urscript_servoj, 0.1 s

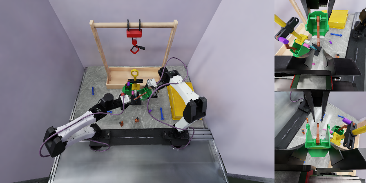R joints 19 92 83 -73 -65 -95, 243 -70 247, -25 87 -42, 90 37 23, 70. L joints -47 50 31 3 18 17, 197 45 223, 43 -87 -26, -90 -38 -22, 34. Camera -184 0 968, 53 -1 -85, -1 -100 0
servoj([0.3367, 1.6062, 1.4491, -1.2768, -1.1278, -1.6658]) # right
rq_move(49) # right
servoj([-0.8119, 0.8735, 0.5463, 0.0525, 0.3134, 0.3001]) # left
rq_move(156) # left

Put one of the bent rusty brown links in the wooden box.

rq_move(170) # right
servoj([-0.8555, 0.9256, 0.5730, 0.0836, 0.2356, 0.2784]) # left
